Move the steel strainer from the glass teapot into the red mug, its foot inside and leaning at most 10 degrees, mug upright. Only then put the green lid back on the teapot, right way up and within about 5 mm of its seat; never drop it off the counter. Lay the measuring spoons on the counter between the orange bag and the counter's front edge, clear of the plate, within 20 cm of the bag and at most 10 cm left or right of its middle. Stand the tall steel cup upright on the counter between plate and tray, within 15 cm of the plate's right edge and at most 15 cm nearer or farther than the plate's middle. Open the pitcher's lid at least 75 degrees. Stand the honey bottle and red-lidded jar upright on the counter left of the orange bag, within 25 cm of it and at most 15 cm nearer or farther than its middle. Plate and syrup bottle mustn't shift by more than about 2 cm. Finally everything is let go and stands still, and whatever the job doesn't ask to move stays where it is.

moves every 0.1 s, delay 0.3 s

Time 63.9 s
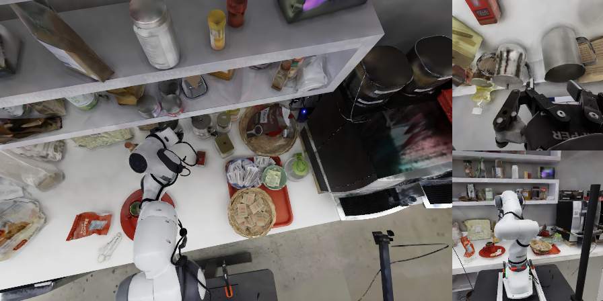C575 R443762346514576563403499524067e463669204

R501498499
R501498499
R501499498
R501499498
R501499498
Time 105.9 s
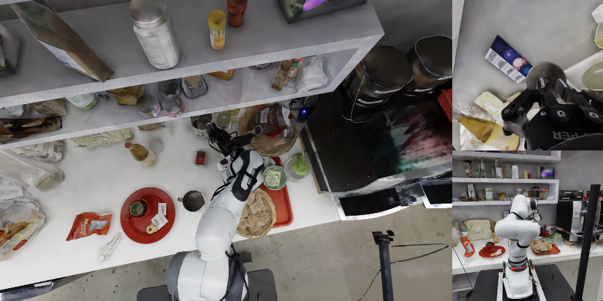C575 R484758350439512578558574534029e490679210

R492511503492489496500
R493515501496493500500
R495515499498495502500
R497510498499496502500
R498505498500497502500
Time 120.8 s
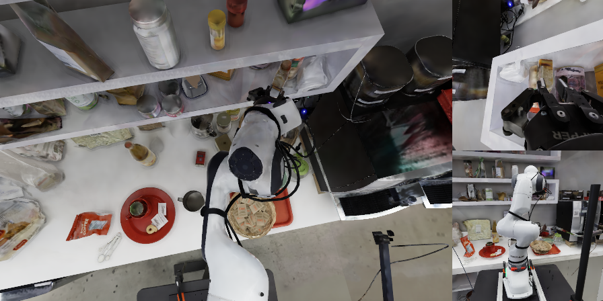C575 R539663341532554578408500538029e498638179

R512512527500501500523
R513511528499500500515
R513510527499500500507
R512507526
R510505525
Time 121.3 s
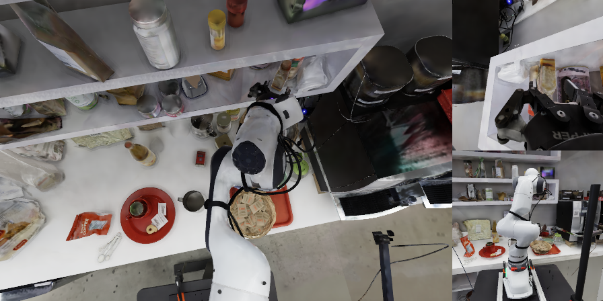C575 R542665346532554578408500539060e499642183

R506502518
R502501512
R500500506
R499499503499500503500
R499499500498500503500
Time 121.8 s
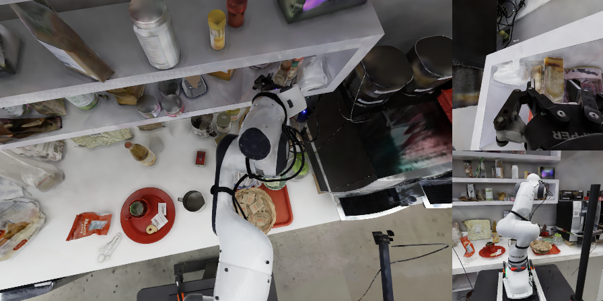C575 R546668354533553578408501539064e502650191

R499500499498500503500
hold
hold
hold
hold
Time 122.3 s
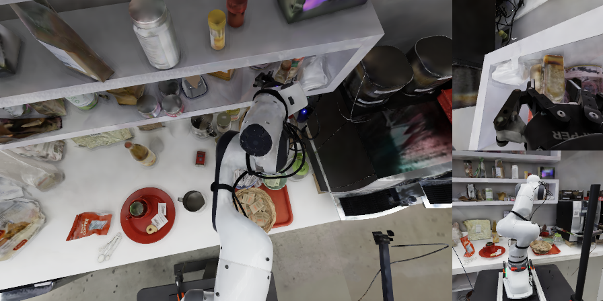C575 R546667355533554578408500539064e502652193

hold
hold
hold
hold
hold
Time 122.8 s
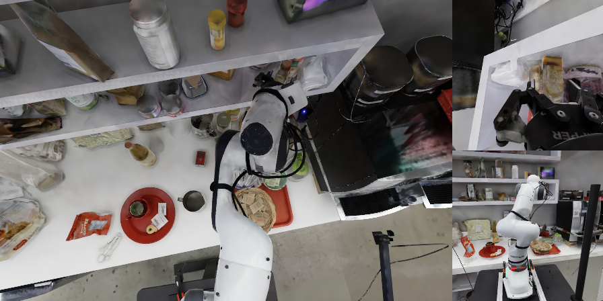C575 R546668355532555577408500539064e502653193

hold
R499499500500500500460
R500499500500500499460
R500499500500500499460
R500499500500501500460
R497489492500501500460
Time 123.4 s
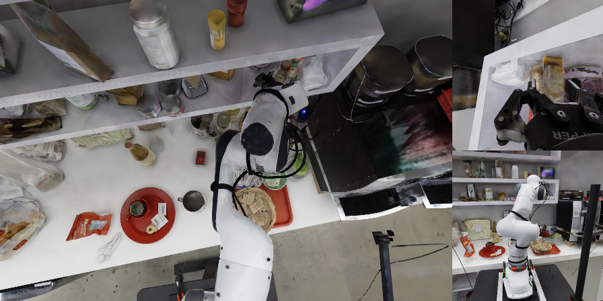C575 R546668355532555577408499539056e502653193

R495479484500501500462
R485478462500501500462
R476479440500501500462
R462488420499501500490
R454496406498501501490
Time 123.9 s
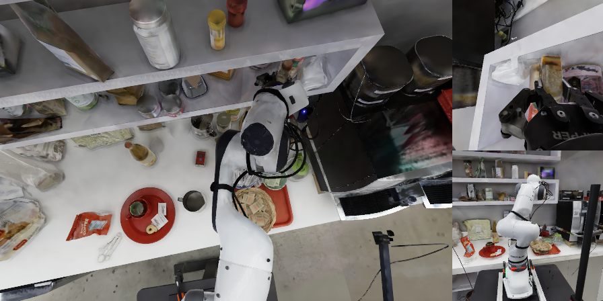C575 R546666354532554578408500538038e502651191

R440512409495502502490
R430525417494502502490
R420535430493501503490
R417539440493501503490
R419539446493501503490
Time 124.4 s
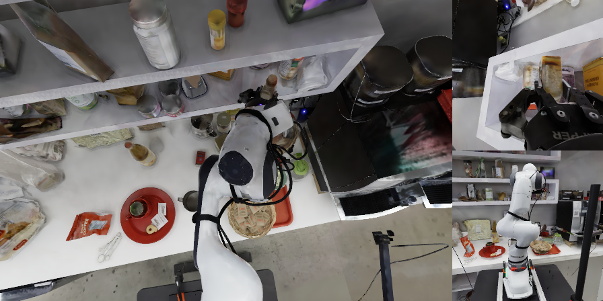C575 R530662336530556577407500537038e495635174

R422537449494501503490
R425536451495501503490
R427535453496500502490
R428536454498499501490
R429537455499498500490
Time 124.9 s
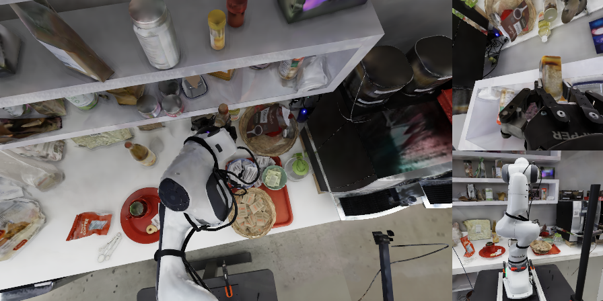C575 R497676321526564572406500533038e485627160

R431539455500497500490
R432540456501496500490
R433541457503495500490
R432541459504493500490
R432542459505492501490
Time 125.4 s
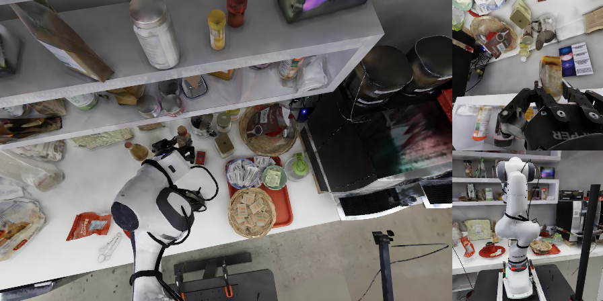C575 R466691309520568570404500527038e480625154

R432543460505491501490
R433545459506490502490
R433548458506490502490
R436550453505489503490
R439552448505489503490
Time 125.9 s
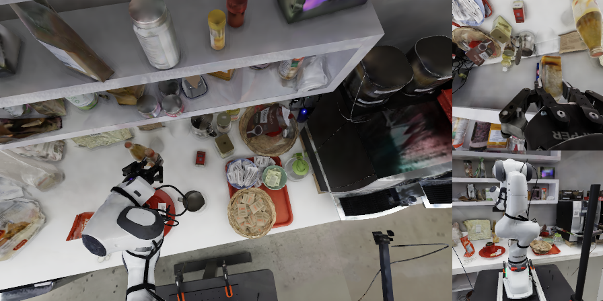C575 R438707296514565574401502517038e477625153

R446551442505489503490
R452551437506490502490
R459549432506491502490
R463549428507491502490
R467548424507490503490
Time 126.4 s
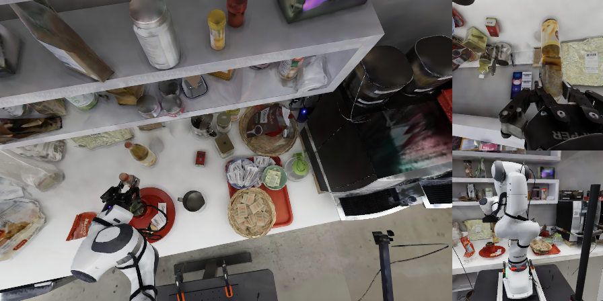C575 R412726279501560580400501501038e473626156

R470547422507490503490
R472547422507490503490
R473548422507490503490
R472549423507489503490
R472550423506489503490
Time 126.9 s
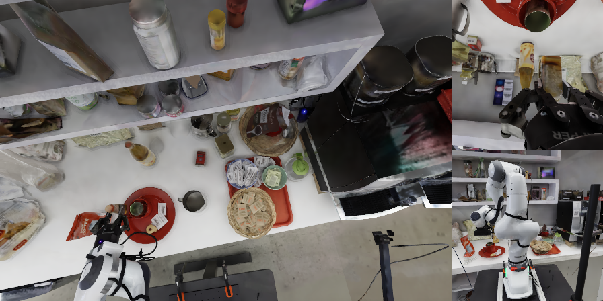C575 R395744254490554584401500487038e468627156

R467551425506489503490
R462551428505488503490
R449549437504488503490
R439547445502487503490e456548552
R426542460500488503490e457554551
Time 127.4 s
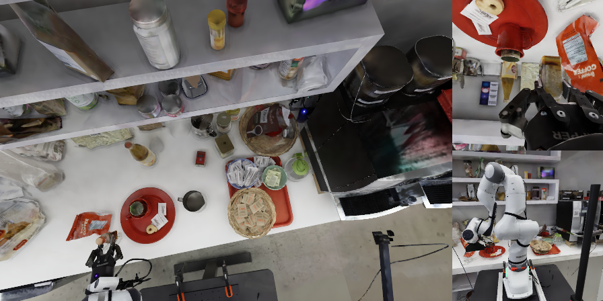C575 R382760226478545586403501475038e459631161

R418539471499488502490
R412536484498489500490
R409533491498489499490
R410529508497491498490
R412526522496493497490
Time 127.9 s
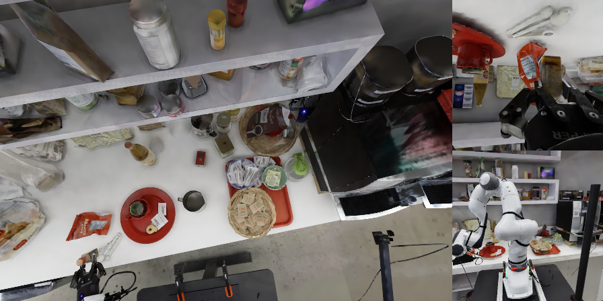C575 R357772208464541583408500460038e444645175

R416522539493494496490
R420518550492495495490
R427516552492496495490
R433516549492497496490
R447524533493497496490
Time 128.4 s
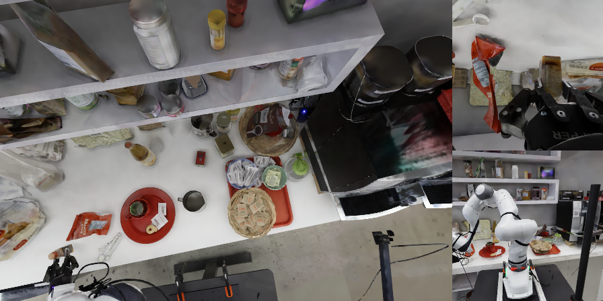C575 R325778214459546579411500454038e433663184

R458531519495497497490
R472534504496497498490
R482533494497497499490
R487526490498497499490
R490518490499496500490
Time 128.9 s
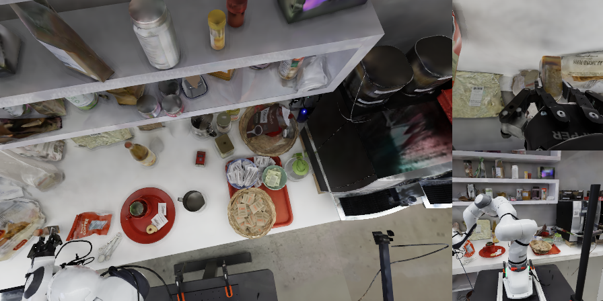C575 R307782233461553575411500454038e429679190

R491509491500496500490
R492504492501495500490
R493501491501495500490
R493501491501495500490
R493501490500495500490
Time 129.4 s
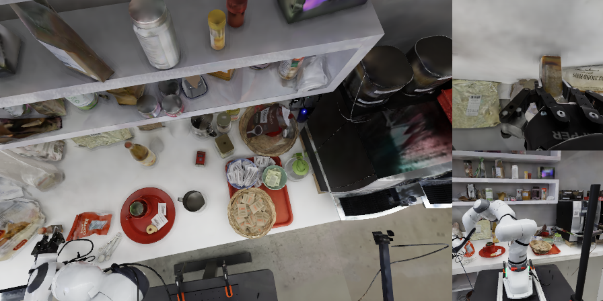C575 R305790234462555575411500455038e426686190

R493501490500495500490
R495501491501496500490
R498501493
R500501496
R502501498
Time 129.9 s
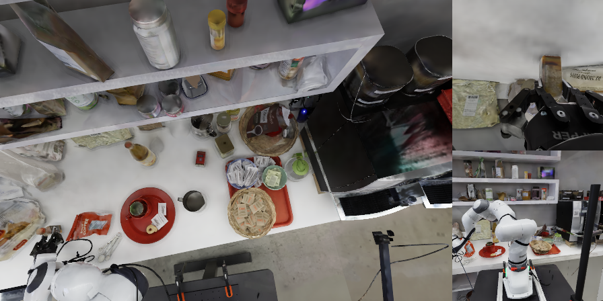C575 R303790233461555574412500453038e425686189

R503501499
R504501500
R504501500
R504501499
R504501499499501501540
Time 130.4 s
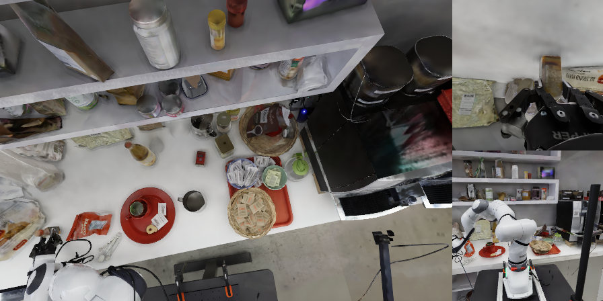C575 R302790231459554573413501451038e424686188

R504501499499501500540
R511495486499500500540
R517486473500500500532
R529477461502501501524
R540471454504501502515
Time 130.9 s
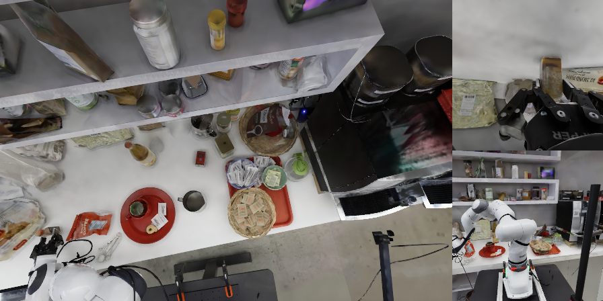C575 R303791231459555573413500451050e424685188

R554470449506501503507
R564471449508500504500
R573472454510501505500
R578471459510501505500
R581468472508503504500
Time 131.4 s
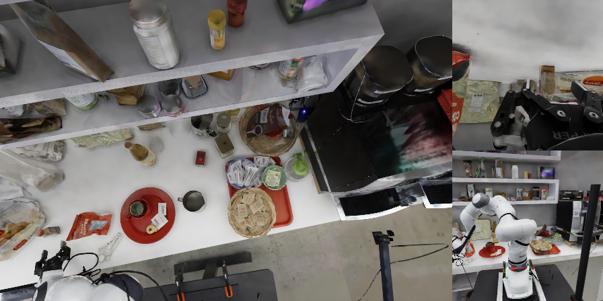C575 R314788216459553574413500451078e427674186

R582465482507504504500
R581462497505506503500
R581461506504508502500
R580459515502509501500
R577458519502510501500e552451480
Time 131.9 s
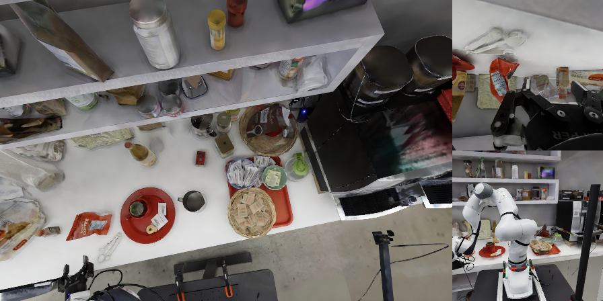C575 R343784204460545580411500455078e435658181

R569454528501510500500e556451474
R562452535499510500500
R549449546497510500500
R539445554497509500500
R530442558497509500500
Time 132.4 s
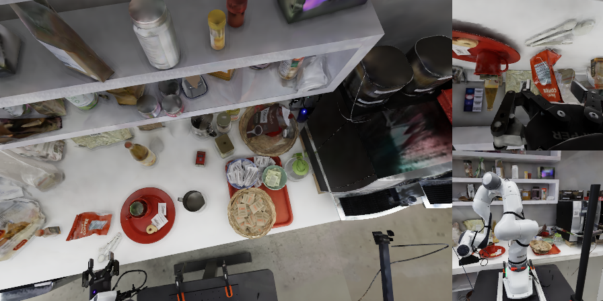C575 R374774212470544585406500467078e450642175

R525441559497508499500
R521442560497507498500
R517443562497507497500
R517444565496507497500
R516446566495507497500
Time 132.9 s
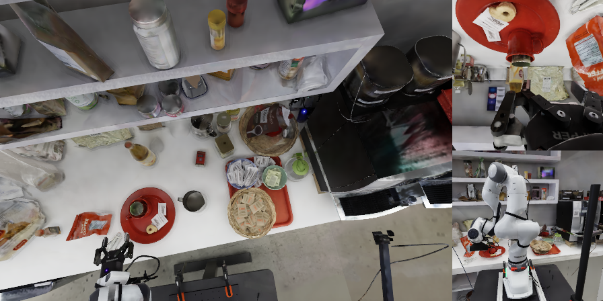C575 R393759234482550585402497481078e465629161

R515448567495506498500
R515450567494506498500
R518451565494505498500
R520451564494505498500
R525450561494505499500
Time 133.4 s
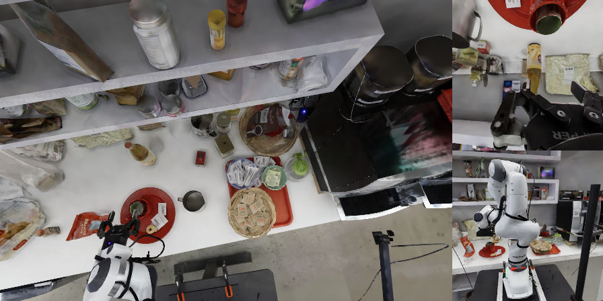C575 R406741258495555584400498495078e471625152

R529449558494505499500
R534449553494504499500
R538448549494503499500
R543448543494503499500
R547448538495503498500
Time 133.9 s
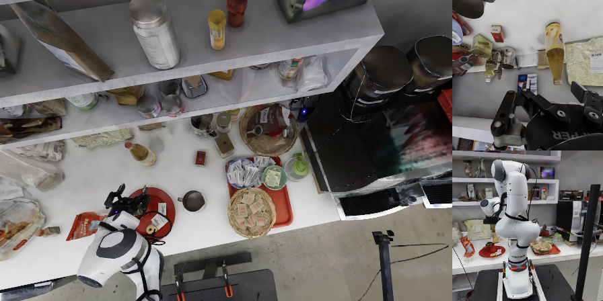C575 R421725280505561579400498509078e474625153

R550449533495503498500
R551450530495502498500
R553452529495502499500
R554453529495502498500
R556456530496501498500
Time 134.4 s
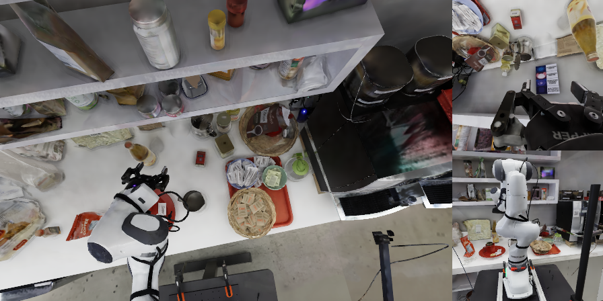C575 R443707294513567573402497520078e477624150

R556459530496501497500
R557462531496501497500
R557463532497501497500
R557466534498500497500
R557469537498500497500
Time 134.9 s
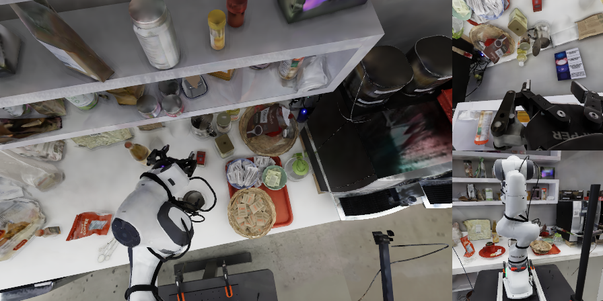C575 R469690303518569570404497527078e479623147

R559473540499499497500
R559475543500498498500
R560477545501498498500
R561478546503497497500
R561478548504497497500
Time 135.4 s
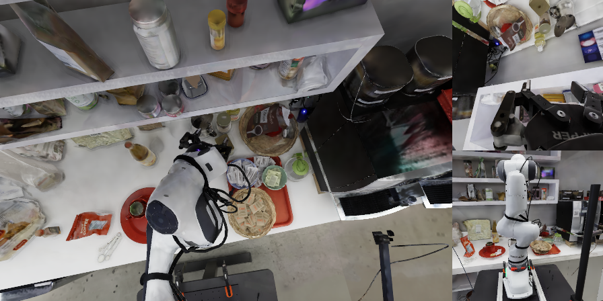C575 R496675311524566571406498534078e483624150

R562478549506496497500
R562479552507496497500
R562480555508496496500
R557485565513496494500
R552490575518495493500
